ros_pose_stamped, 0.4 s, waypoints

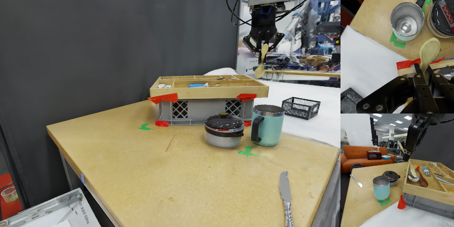R 505 -153 251, -16 27 -95, 91 40 -4, 10. Camera 323 564 304, 61 -72 -34, -77 -64 -4
pose: {position: {x: 0.5048, y: -0.1526, z: 0.2506}, orientation: {x: -0.542, y: -0.826, z: -0.068, w: 0.142}}
gripper: {position: 0.0096}

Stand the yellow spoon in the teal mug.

pose: {position: {x: 0.4340, y: -0.0352, z: 0.2241}, orientation: {x: -0.549, y: -0.780, z: -0.171, w: 0.248}}
gripper: {position: 0.0003}
